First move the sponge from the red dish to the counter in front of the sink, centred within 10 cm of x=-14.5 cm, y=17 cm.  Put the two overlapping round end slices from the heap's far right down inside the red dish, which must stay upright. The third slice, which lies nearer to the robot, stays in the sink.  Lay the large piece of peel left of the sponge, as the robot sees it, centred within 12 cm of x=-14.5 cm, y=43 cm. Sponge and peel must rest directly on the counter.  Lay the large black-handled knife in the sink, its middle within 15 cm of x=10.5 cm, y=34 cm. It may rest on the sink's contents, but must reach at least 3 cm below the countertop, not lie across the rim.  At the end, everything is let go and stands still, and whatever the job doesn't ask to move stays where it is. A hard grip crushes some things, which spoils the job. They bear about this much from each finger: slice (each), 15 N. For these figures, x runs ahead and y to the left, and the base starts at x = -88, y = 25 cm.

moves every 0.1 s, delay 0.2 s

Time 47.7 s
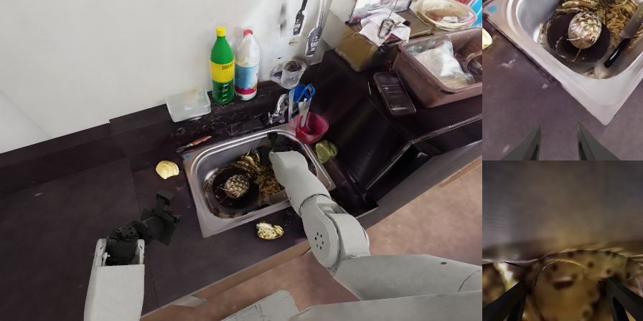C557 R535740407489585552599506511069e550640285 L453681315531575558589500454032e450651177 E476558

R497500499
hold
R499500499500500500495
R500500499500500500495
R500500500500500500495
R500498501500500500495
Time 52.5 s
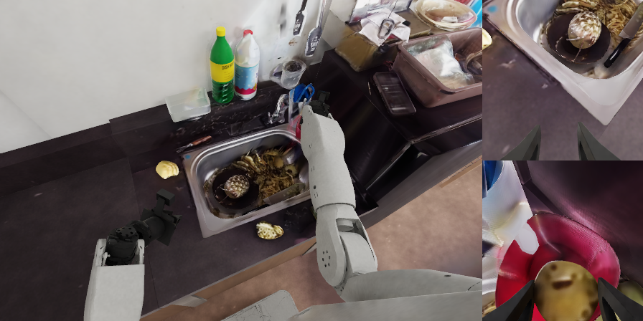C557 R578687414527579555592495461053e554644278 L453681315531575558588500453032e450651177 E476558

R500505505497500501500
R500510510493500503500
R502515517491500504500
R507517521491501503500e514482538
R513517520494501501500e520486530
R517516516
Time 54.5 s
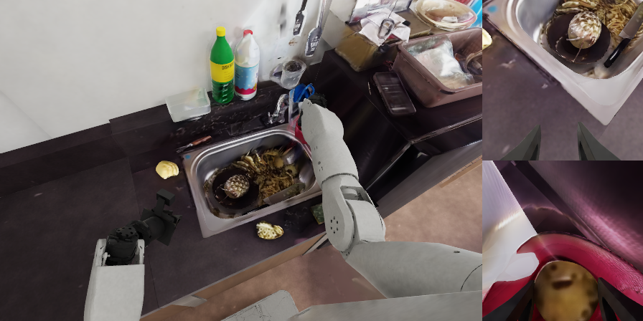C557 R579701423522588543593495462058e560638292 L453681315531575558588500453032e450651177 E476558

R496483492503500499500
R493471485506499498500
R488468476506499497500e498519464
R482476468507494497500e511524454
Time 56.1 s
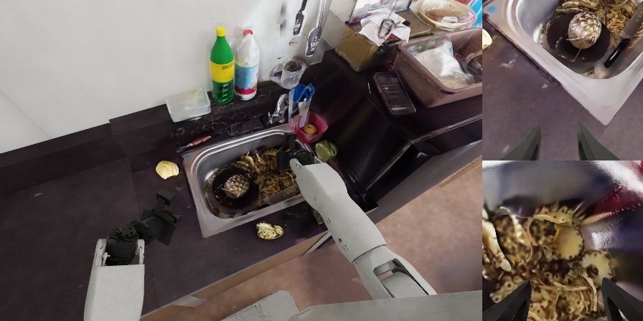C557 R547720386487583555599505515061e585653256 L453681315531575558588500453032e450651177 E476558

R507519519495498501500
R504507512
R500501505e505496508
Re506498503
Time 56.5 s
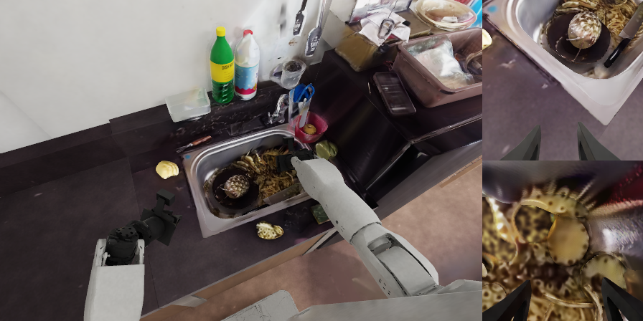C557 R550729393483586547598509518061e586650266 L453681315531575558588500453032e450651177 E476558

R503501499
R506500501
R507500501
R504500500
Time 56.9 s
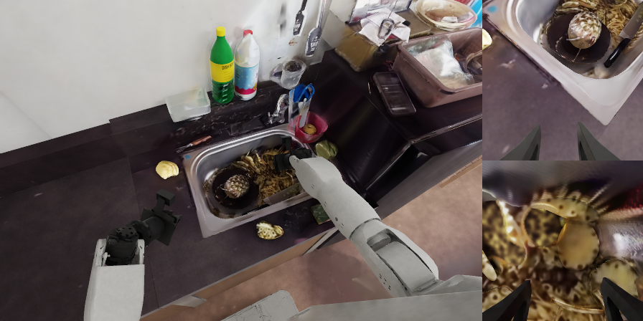C557 R547729393481586547597511520061e586650268 L453681315531575558588500453032e450651177 E476558

R502500500
hold
hold
hold
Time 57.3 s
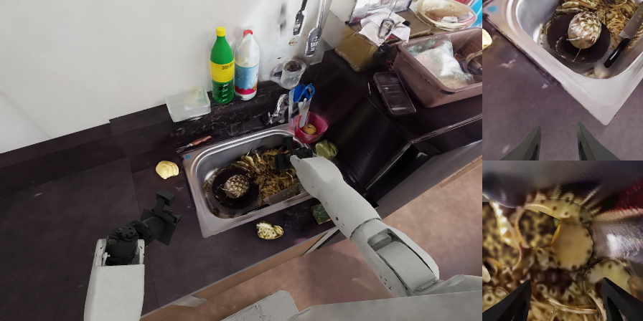C557 R548729393482586547598510519061e586649269 L453681315531575558588500453032e450651177 E476558

R499508505500500500507
R498516510500500500507
R495526516499499500505
R489527522
R490518521
R492509515
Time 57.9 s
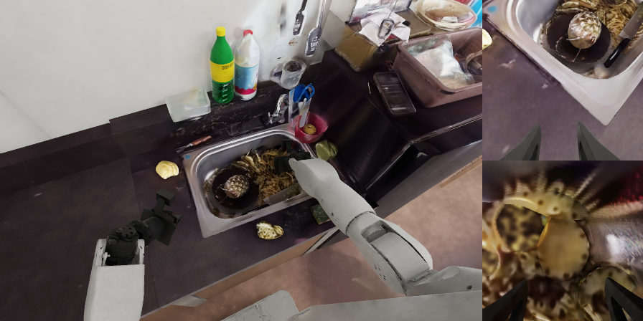C557 R549741397484587546598508519067e583647275 L453681315531575558588500453032e450651177 E476558

R490504509
R489506503
R491503501
R493501499
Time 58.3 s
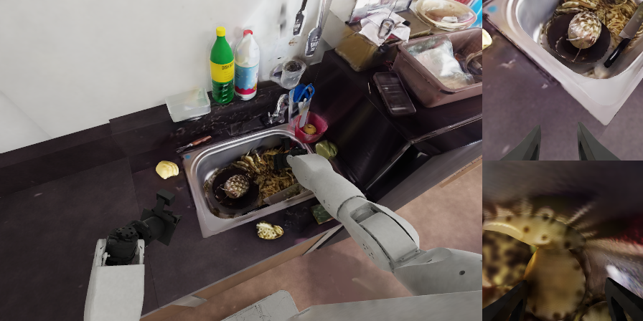C557 R549743402484587547598508518067e579644283 L453681315531575558588500453032e450651177 E476558

R494500499
R494501498
R494501498
R495501498
R495500498
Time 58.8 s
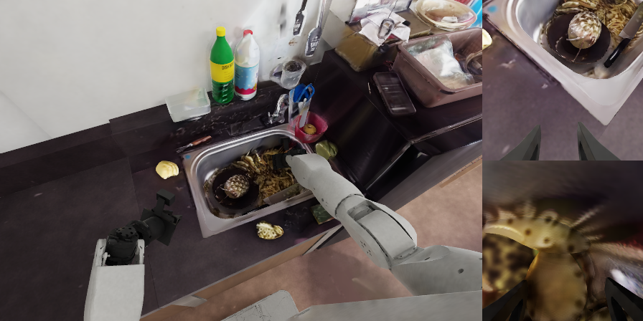C557 R549744403484586548598508518067e578644284 L453681315531575558588500453032e450651177 E476558

R496500498
R497500498
R498499499
hold
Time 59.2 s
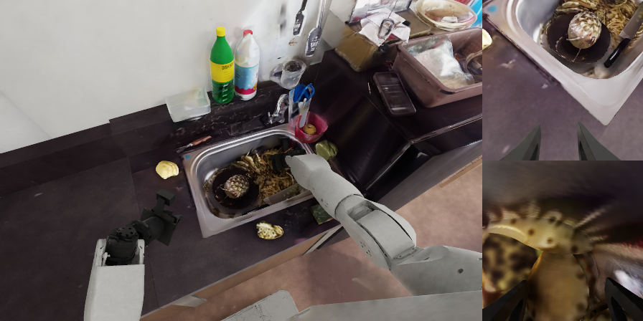C557 R547744403483586548598509519067e577644284 L453681315531575558588500453032e450651177 E476558

R501499501
R501499501
R502498501
R501498501
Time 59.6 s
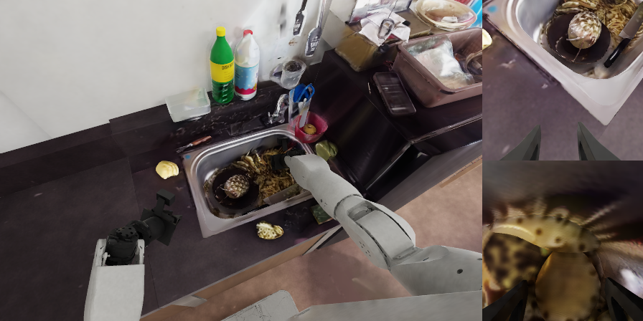C557 R547744402483586547598509519067e577644284 L453681315531575558588500453032e450651177 E476558

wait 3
R501499501500500500495
R501500500500500500495
R500499500500500500495
R499499501500500500495
R500499500500500500495
R500499500500500500495
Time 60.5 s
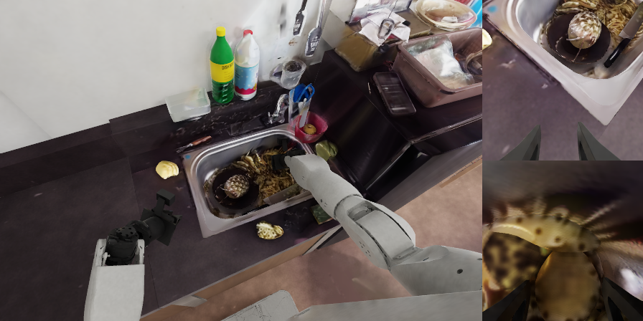C557 R547744402483586547598509519059e577644284 L453681315531575558588500453032e450651177 E476558

R500500500500500500495
R500499500500500500495
R500499500500500500495
R500500500500500500495
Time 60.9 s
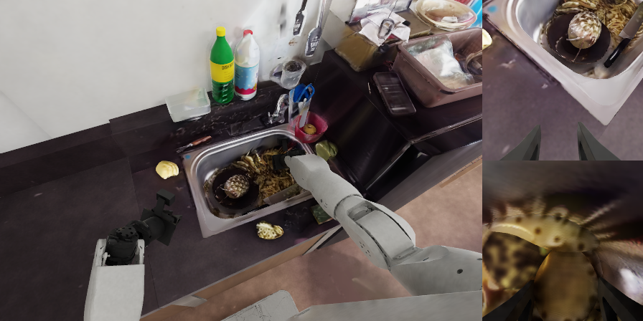C557 R547744402483586547598509519053e577644284 L453681315531575558588500453032e450651177 E476558

hold
hold
R500500499500500500508
hold
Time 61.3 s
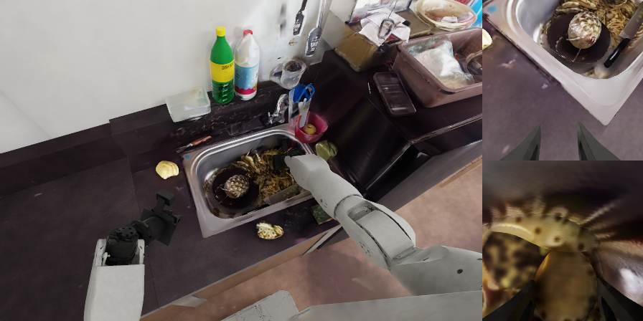C557 R547744402483586547598509519052e577644284 L453681315531575558588500453032e450651177 E476558

hold
hold
R501491494
R501484488
R503469481501501499500
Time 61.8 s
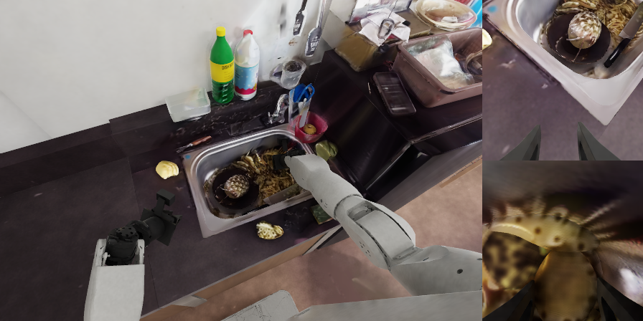C557 R546743402482586547598510520052e579645281 L453681315531575558588500453032e450651177 E476558

R505458477
R506443477507507497500
R508435477512512495500
R509429480513519495500e488515443
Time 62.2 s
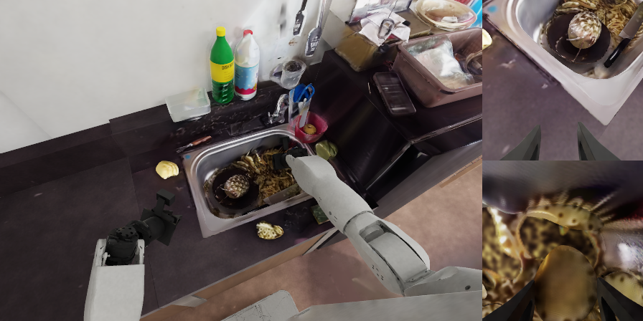C557 R547727395485586550598507517052e582650267 L453681315531575558588500453032e450651177 E476558

R504427479512522495500e472511450
R508430495510526496500
R515434511508529497500
R523443527505527498500
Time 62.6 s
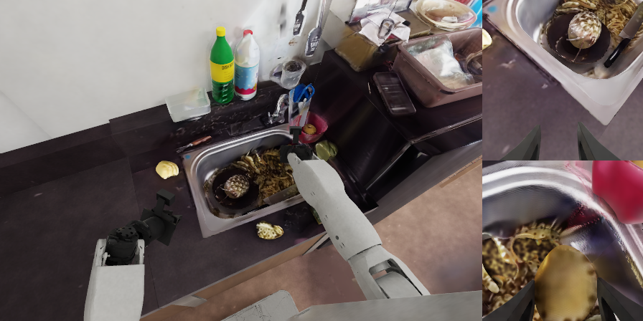C557 R554701389511576564599497486052e576654254 L453681315531575558588500453032e450651177 E476558

R523452535504522499500
R528473542501514500500
R531491543498508501500
R528500534497504501500e497487537
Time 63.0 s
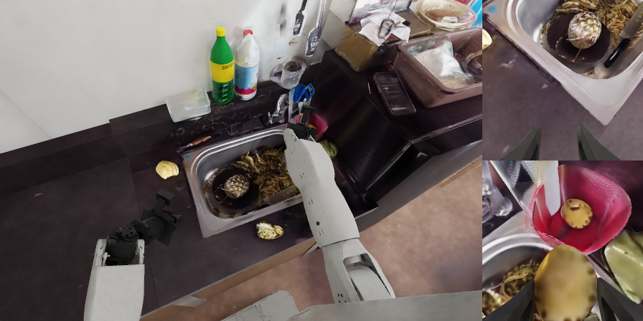C557 R564684402532573560590496457052e561651261 L453681315531575558588500453032e450651177 E476558

R525500526e499489528
R509499513
R500498505
R498499501
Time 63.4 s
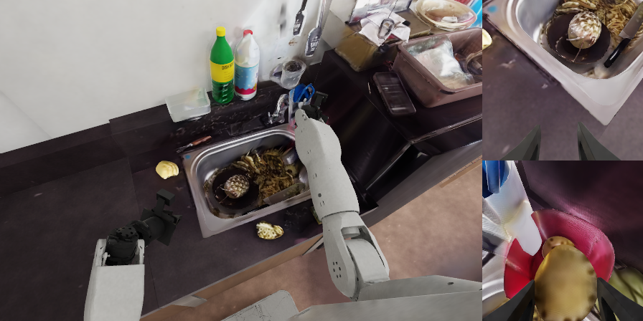C557 R575685412534575557588495453052e560648272 L453681315531575558588500453032e450651177 E476558

hold
hold
R499498501
R499499500
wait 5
R501505506495500502500
R503511511491500504500
R506515519490500505500
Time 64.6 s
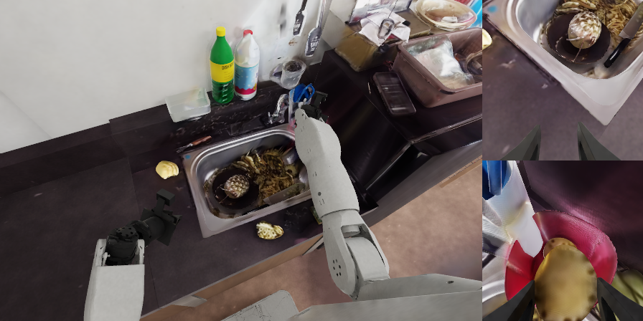C557 R573686412533577555589495454052e560646275 L453681315531575558588500453032e450651177 E476558

R509517523490501504500
R512517522494501502500
R513515518
R511512511
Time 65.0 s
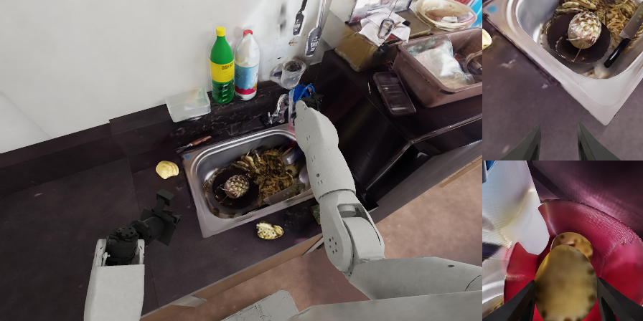C557 R574695419527586544589495455052e559642285 L453681315531575558588500453032e450651177 E476558

R508511505e500495508
R506505502e497497504
R506504499
R505505496
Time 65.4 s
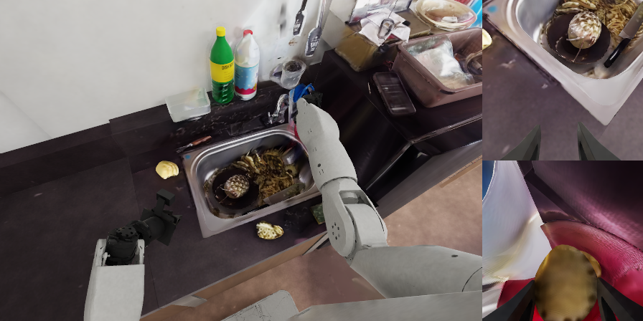C557 R575697423526585546589496455052e561639290 L453681315531575558588500453032e450651177 E476558

R506505496
R506505496
R507504496
R506504497
R505504497
R501501498
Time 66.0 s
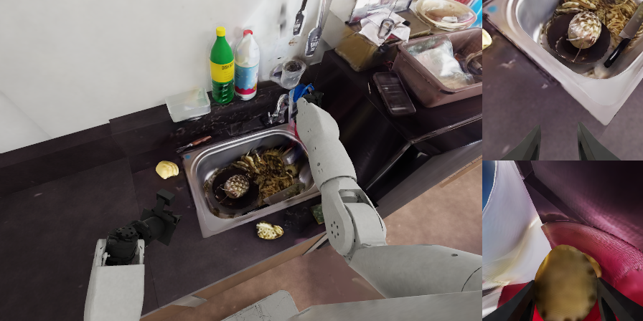C557 R576698423527585545589496455052e560639291 L453681315531575558588500453032e450651177 E476558

R499496501
R500496502
R500497501
R500498501
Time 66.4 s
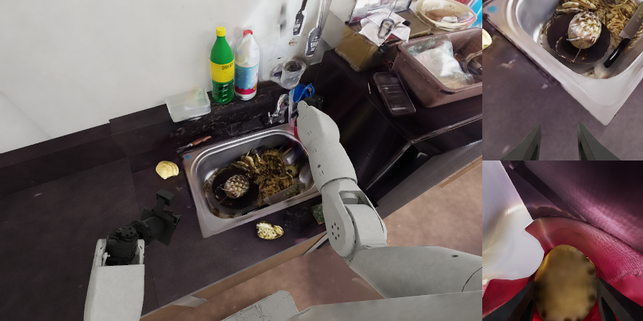C557 R577700421528586544589495455052e561639290 L453681315531575558588500453032e450651177 E476558

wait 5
R500498500500500500514
R500498500500500500507
R497490496502500500500
R494482492503500499500
R490471483505499498500
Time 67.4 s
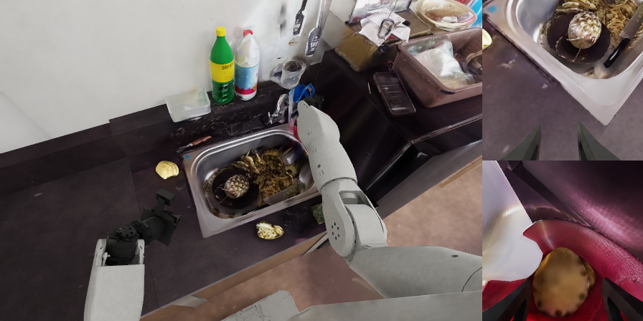C557 R578698422528585545589495454060e560640288 L453681315531575558588500453032e450651177 E476558

R484469474506497497500
R484471466507490498500
R484475462506483500500
R488478458507476501500
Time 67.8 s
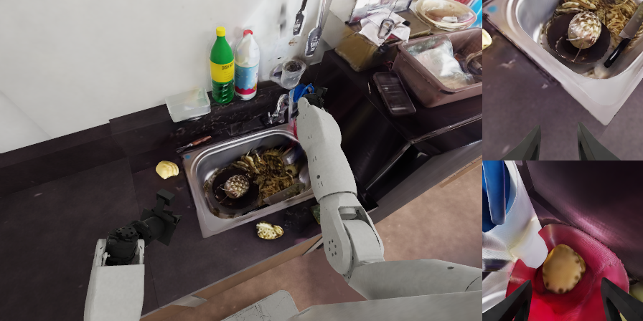C557 R572683416529579554591496458060e561645278 L453681315531575558588500453032e450651177 E476558

R494478456507473500500e572520446
R499481462506477499500e574513458
R500483467505480499500e569506467
R501491479503488499500e544502481
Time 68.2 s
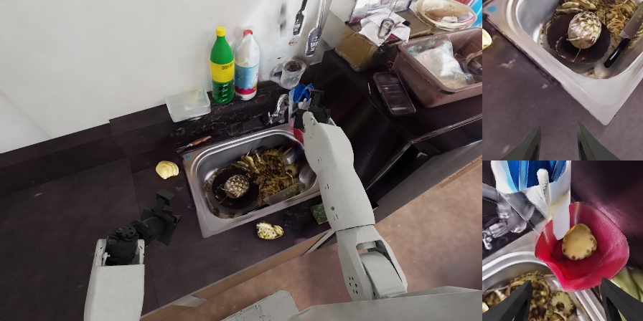C557 R567675404511574566599501483060e573652263 L453681315531575558588500453032e450651177 E476558

R505500491500496499500
R500502499
R497500500
R497501499
